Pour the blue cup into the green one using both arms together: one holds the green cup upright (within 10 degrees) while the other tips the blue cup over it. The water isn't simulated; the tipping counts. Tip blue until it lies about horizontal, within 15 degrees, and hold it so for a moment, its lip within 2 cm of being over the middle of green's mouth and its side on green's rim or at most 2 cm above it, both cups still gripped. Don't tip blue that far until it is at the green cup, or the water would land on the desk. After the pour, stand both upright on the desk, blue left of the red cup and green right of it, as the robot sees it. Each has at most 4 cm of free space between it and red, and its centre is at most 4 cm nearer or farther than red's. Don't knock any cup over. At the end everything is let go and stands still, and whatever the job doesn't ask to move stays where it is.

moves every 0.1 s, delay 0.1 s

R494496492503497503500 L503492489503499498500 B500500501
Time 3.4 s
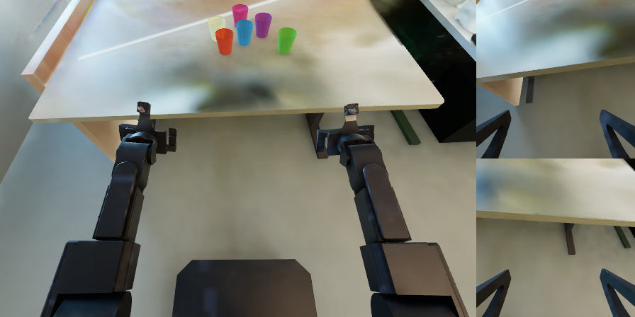C560 R576632351509554584599483500099e583608233 L438631351490554584599516502099e433607233

R486490484506494506500 L504483478506497496500
R487489477507493507500 L509479468508497493500
R491490478507494506500 L510481469509497492500
R496490484506495504500 L506481475509497494500
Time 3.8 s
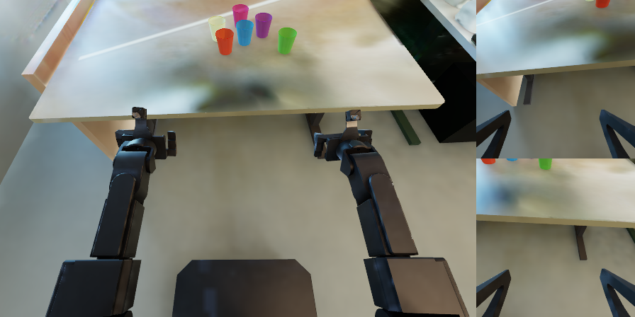C560 R571629346498548588600492506099e583608227 L440626344490549587599511505099e435608226

R497491490504497502500 L503485483506497495500
R497493491504497501500 L502488485504498496500
R495493491504497502500 L503489487504498497500
R496495489503498502500 L502491486504498497500
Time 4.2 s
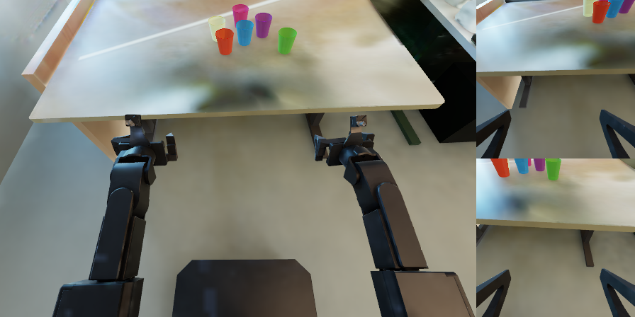C560 R569626342492543590599496511099e584608222 L442621338490543590599505509099e438609218

R497495491502498502500 L502493488503499497500
R497495492502498501500 L500494489502499498500
R499495493503498500500 L500494490502498498500
R498496493502498501500 L501494490503498498500
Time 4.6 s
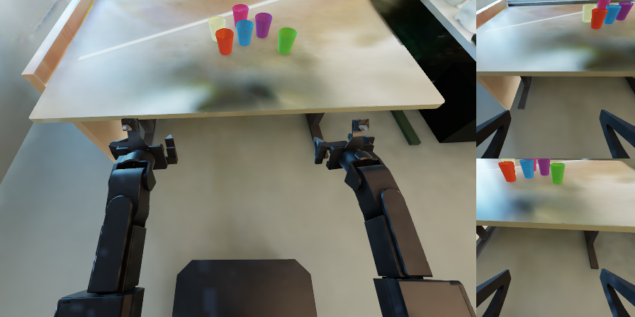C560 R568625340489540591599499513099e585607219 L443619334490540591599503510099e439609214

R498497493501498501500 L501494490503499498500
R498496494 L499496491
R500497495 L498497494
R500498497 L499498496
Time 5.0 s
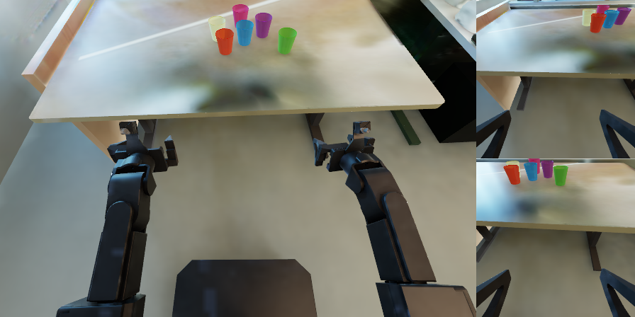C560 R567624338487539591599500514099e585607218 L443617332489538592599502511099e440609212

R501498498 L499498497
R501498498 L499499497
R500499498 L499500497
L499501498
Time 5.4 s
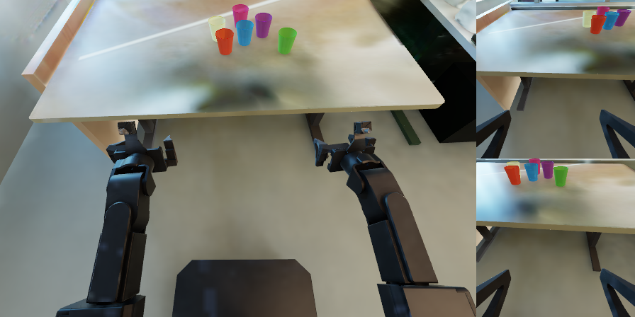C560 R567624338487539591599500515099e585607217 L443617332489538592599501511099e441609211

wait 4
B505498501
B509497500
B514495500
B518494500
B519493500
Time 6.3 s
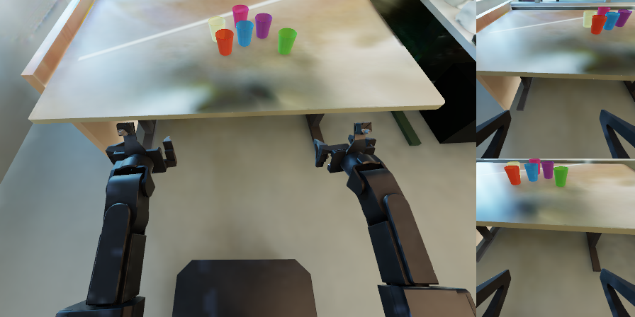C560 R567624337486539591599500515099e585607217 L443617331489538592599501512099e441609211

B520492500
B520492500
B520492500
B520492500
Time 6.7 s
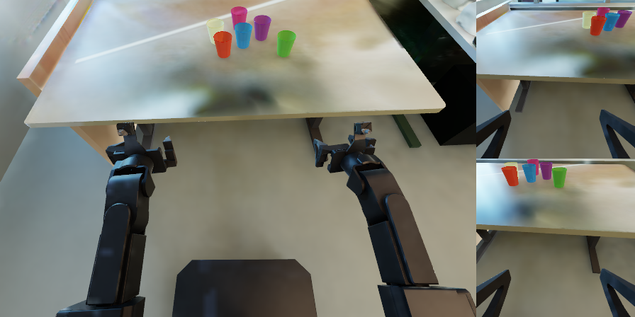C560 R567624337486539591599500515099e585607217 L443617331489538592599501512099e441609211

B519493500
B519493500
B519493500
B519493500
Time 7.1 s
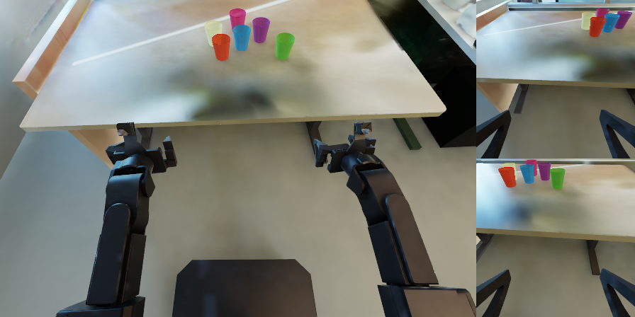C560 R567624337486539591599500515099e585607217 L443617331489538592599501512099e441609211

B520492500
B520492500
B520492500
B520493500
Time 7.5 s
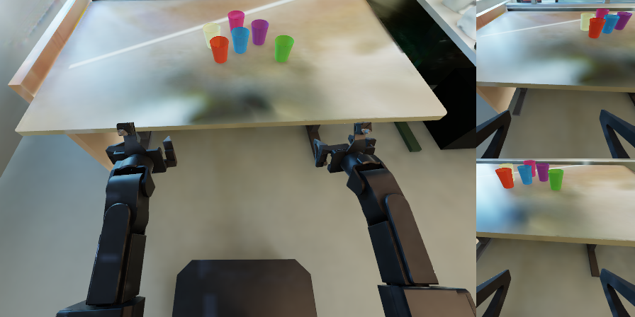C560 R567624337486539591599500515099e585607217 L443617331489538592599501512099e441609211

B519493500
B519493500
B519493500
B519492500
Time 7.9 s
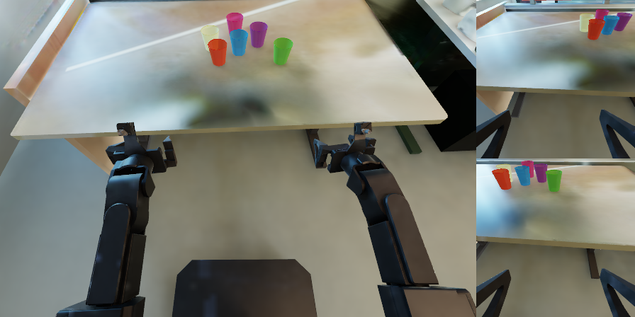C560 R567624337486539591599500515099e585607217 L443617331489538592599501512099e441609211

B519492500
B520492500
B520493500
B520493500
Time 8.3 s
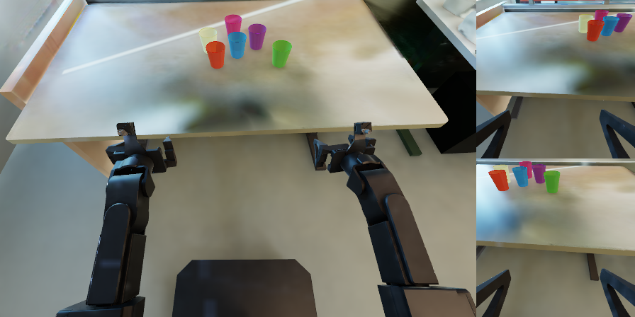C560 R567624337486539591599500515099e585607217 L443617331489538592599501512099e441609211

B520493500
B519493500
B519492500
B519492500
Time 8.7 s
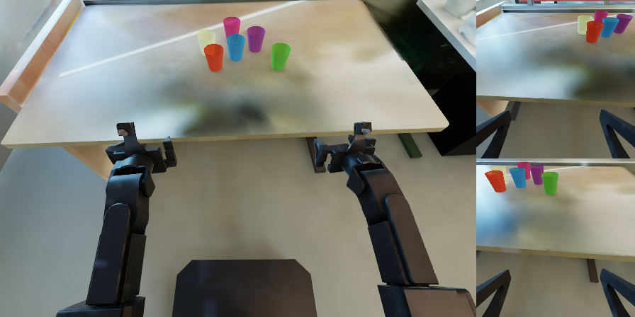C560 R567624337486539591599500515099e585607217 L443617331489538592599501512099e441609211

B519492500
B520493500
B520493500
B520493500
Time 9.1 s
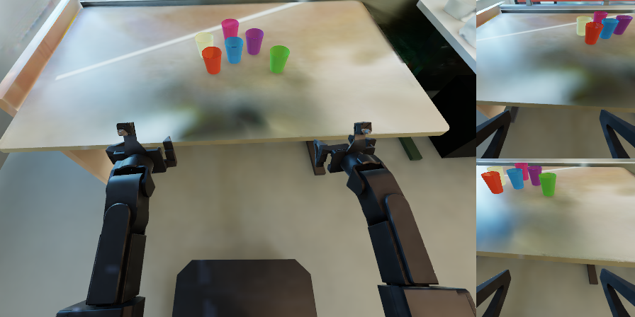C560 R567624337486539591599500515099e585607217 L443617331489538592599501512099e441609211

B520493500
B519492500
B519492500
B519492500
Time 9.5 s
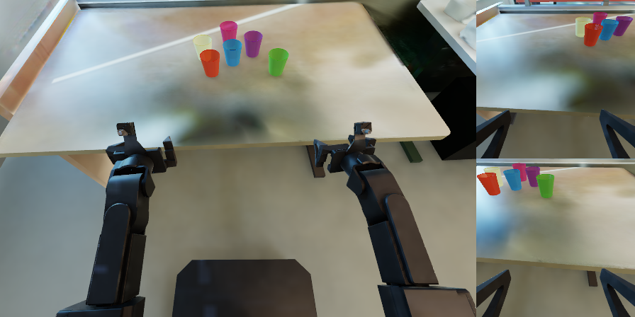C560 R567624337486539591599500515099e585607217 L443617331489538592599501512099e441609211

B519493500
B520493500
B520493500
B520493500
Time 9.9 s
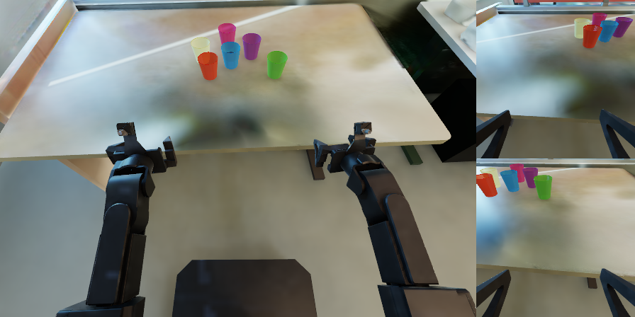C560 R567624337486539591599500515099e585607217 L443617331489538592599501512099e441609211

B520492500
B519492500
B519492500
B519492500
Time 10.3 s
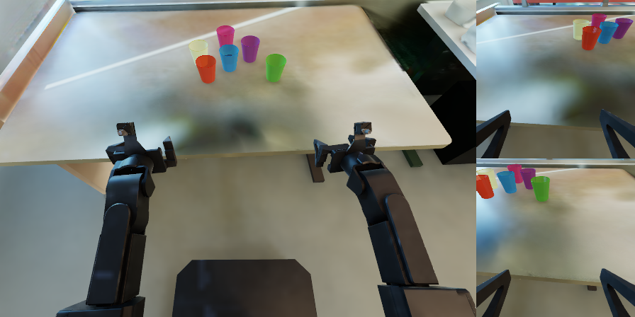C560 R567624337486539591599500515099e585607217 L443617331489538592599501512099e441609211

B519493500
B520493500
B520493500
B520493500
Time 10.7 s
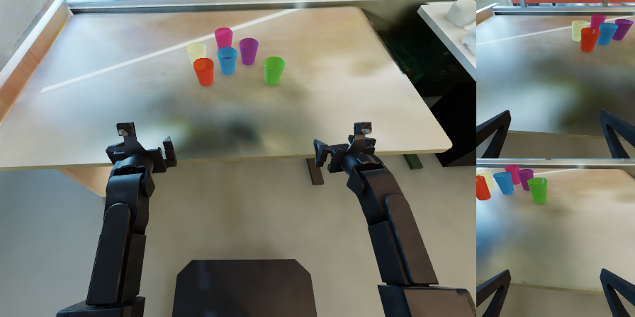C560 R567624337486539591599500515099e585607217 L443617331489538592599501512099e441609211

B520492500
B519492500
B519492500
B519493500
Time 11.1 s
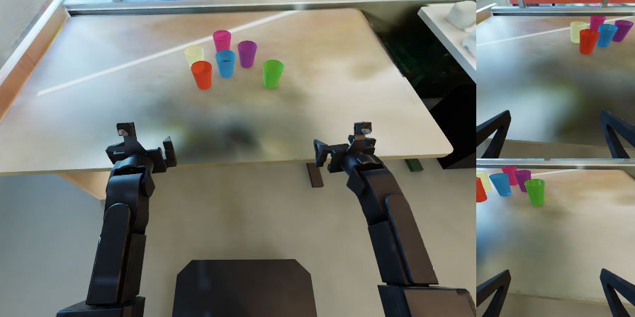C560 R567624337486539591599500515099e585607217 L443617331489538592599501512099e441609211

B519493500
B519493500
B520493500
B520492500
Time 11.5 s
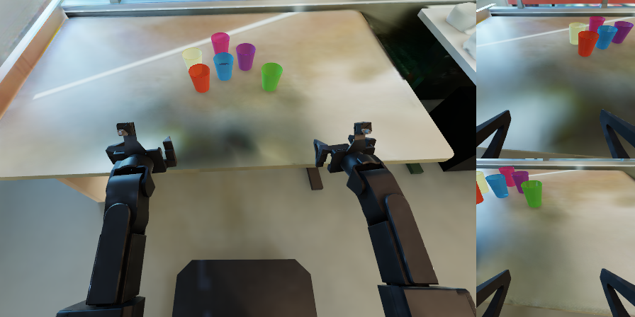C560 R567624337486539591599500515099e585607217 L443617331489538592599501512099e441609211

B520492500
B520492500
B519493500
B519493500
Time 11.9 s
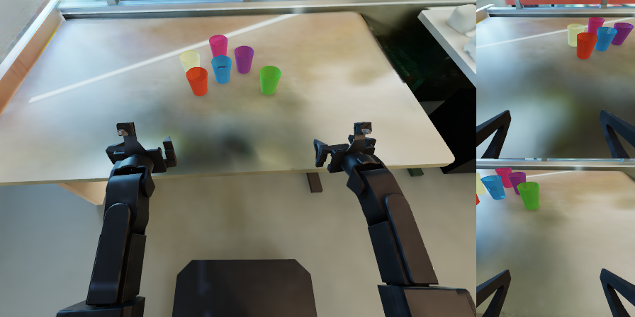C560 R567624337486539591599500515099e585607217 L443617331489538592599501512099e441609211

B519493500
B519493500
B520492500
B520492500
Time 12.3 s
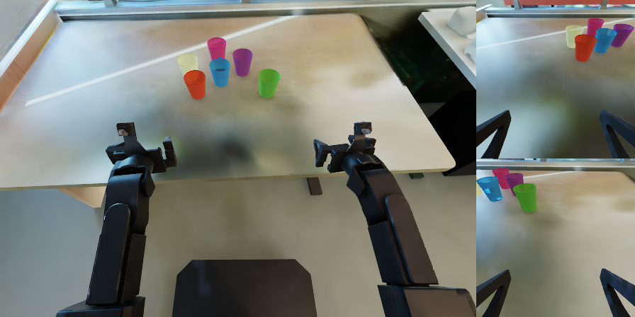C560 R567624337486539591599500515099e585607217 L443617331489538592599501512099e441609211

B520492500
B520492500
B519493500
B519493500
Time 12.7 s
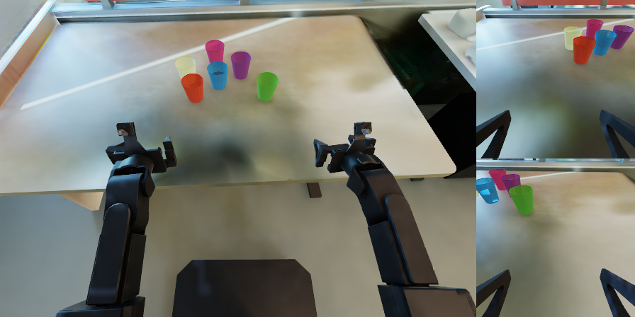C560 R567624337486539591599500515099e585607217 L443617331489538592599501512099e441609211

B519493500
B519493500
B519492500
B520492500
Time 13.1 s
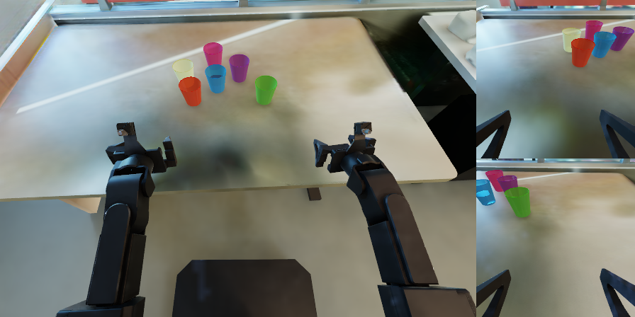C560 R567624337486539591599500515099e585607217 L443617331489538592599501512099e441609211

B520492500
B520493500
B520493500
B519493500
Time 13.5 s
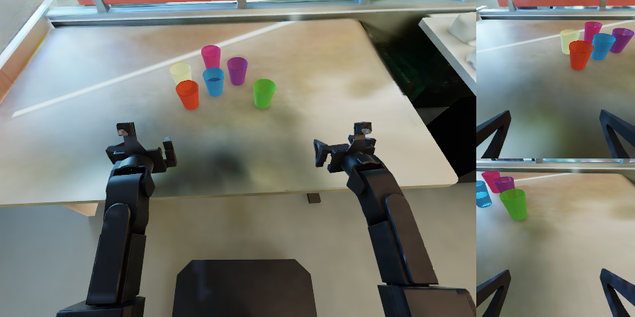C560 R567624337486539591599500515099e585607217 L443617331489538592599501512099e441609211

B519493500
B519492500
B519492500
B520492500
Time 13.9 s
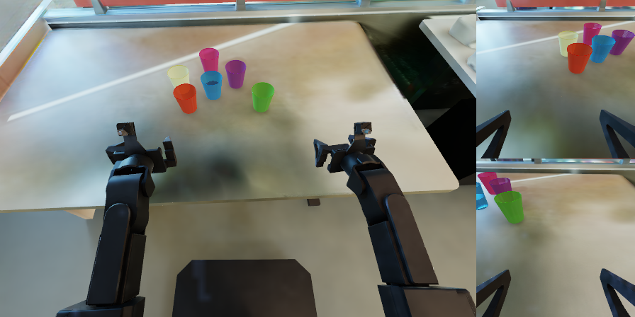C560 R567624337486539591599500515099e585607217 L443617331489538592599501512099e441609211

B520493500
B520493500
B520493500
B519493500
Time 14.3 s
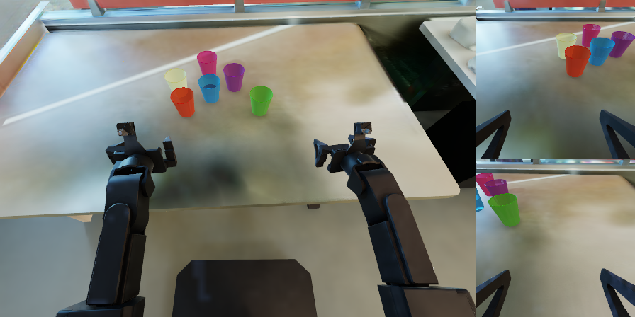C560 R567624337486539591599500515099e585607217 L443617331489538592599501512099e441609211

B519492500
B519492500
B519492500
B519493500
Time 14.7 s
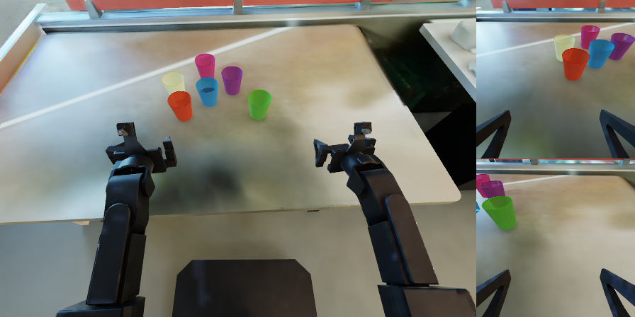C560 R567624337486539591599500515099e585607217 L443617331489538592599501512099e441609211

B520493500
B520493500
B520493500
B520492500
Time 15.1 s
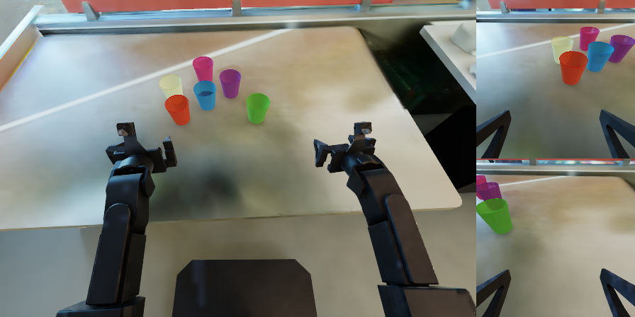C560 R567624337486539591599500515099e585607217 L443617331489538592599501512099e441609211

B519492500
B519492500
B519492500
B519493500
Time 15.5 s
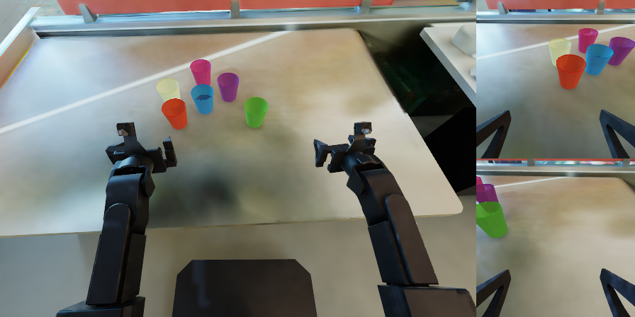C560 R567624337486539591599500515099e585607217 L443617331489538592599501512099e441609211

B520493500
B520493500
B520493500
B520492500
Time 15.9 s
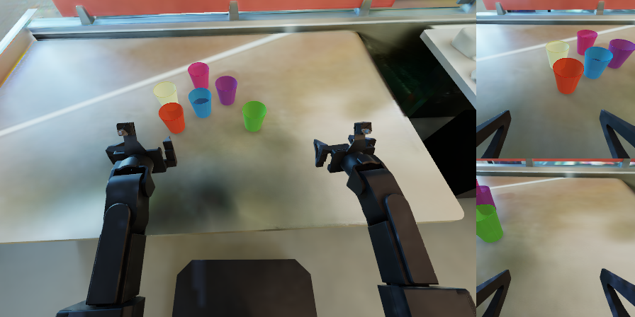C560 R567624337486539591599500515099e585607217 L443617331489538592599501512099e441609211

B519492500
B519492500
B519493500
B519493500
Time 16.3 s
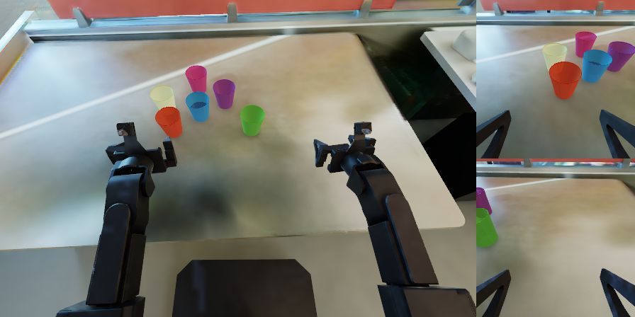C560 R567624337486539591599500515099e585607217 L443617331489538592599501512099e441609211

B520493500
B520493500
B520492500
B520492500
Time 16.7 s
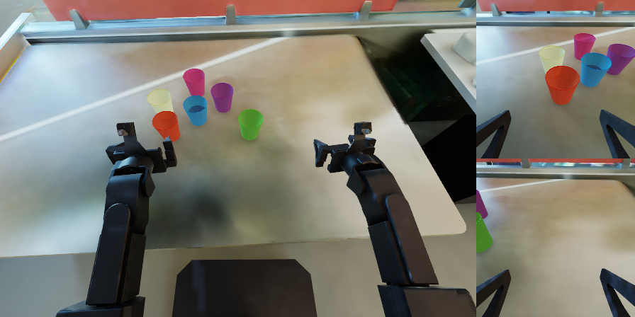C560 R567624337486539591599500515099e585607217 L443617331489538592599501512099e441609211

B519492500
B519493500
B519493501
B519493501
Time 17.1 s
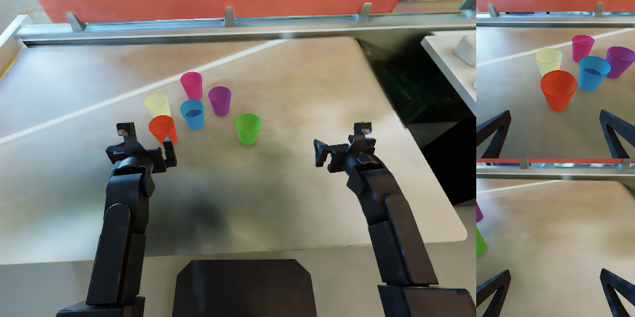C560 R567624337486539591599500515099e585607217 L443617331489538592599501512099e441609211

B520493500
B520492500
B520492500
B520492500
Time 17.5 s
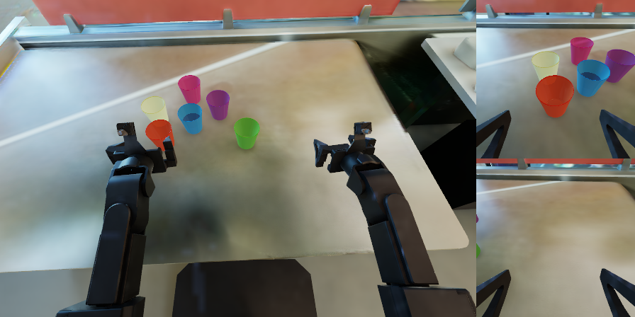C560 R567624337486539591599500515099e585607217 L443617331489538592599501512099e441609211

B519492500
B519493500
B519493500
B519493500
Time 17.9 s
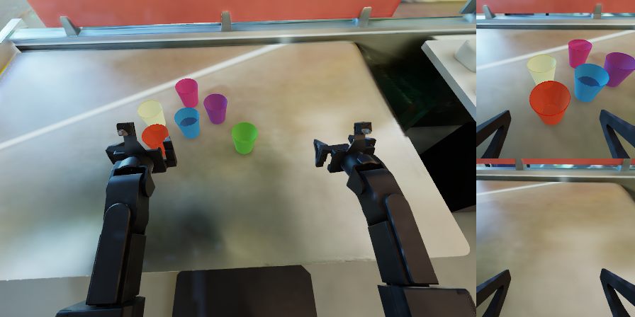C560 R567624337486539591599500515099e585607217 L443617331489538592599501512099e441609211

B515494500
B510496500
B506498500
hold
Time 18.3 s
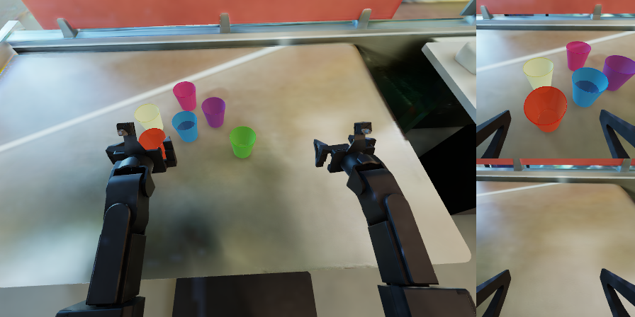C560 R567624337486539591599500515099e585607217 L443617331489538592599501512099e441609211

hold
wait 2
R487501499501494501500 L507501504501497500492
R473501499502488501500 L513502509501494500492
R466504499502484502500 L523504513501492499495
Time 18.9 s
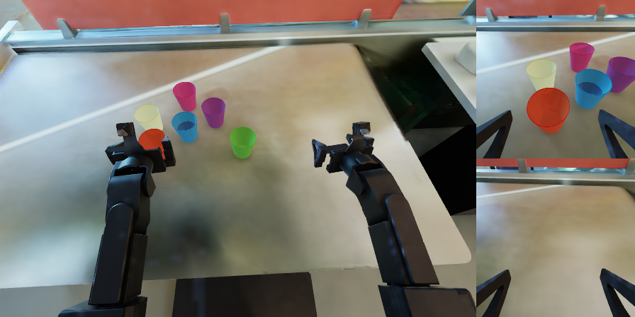C560 R564623337481537591598500520099e586607217 L442617331485537592599502516093e443609211

R465505500501482502500 L525505517502492499500
R470506501501482501500 L525503520503492498500e525504524
R472504502502482501500 L522504518503490500500e520503525
R473506502501482501500 L523505517502491501500
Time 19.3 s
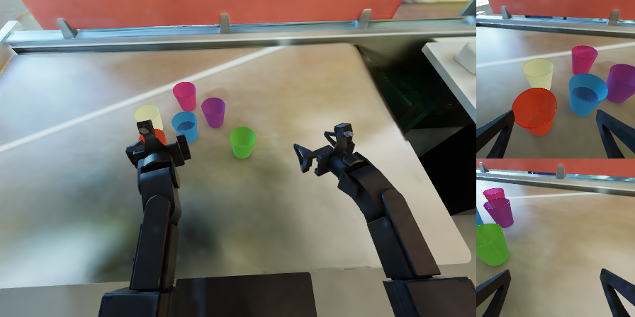C560 R549623336457532584589501545099e591605221 L449618335471534589595501531091e456611217

R473506502500482501500 L525506517501492500500
R474506502501482501500 L525504518502491500500e519500529
R473506502501482501500 L523504518502490500500e513499532
R474508502500483501500 L525504520502493501500
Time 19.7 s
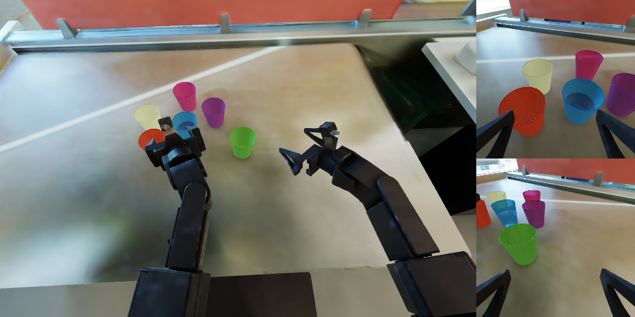C560 R537623336435528570573500568099e596603230 L455620339456531584589501546091e465611225

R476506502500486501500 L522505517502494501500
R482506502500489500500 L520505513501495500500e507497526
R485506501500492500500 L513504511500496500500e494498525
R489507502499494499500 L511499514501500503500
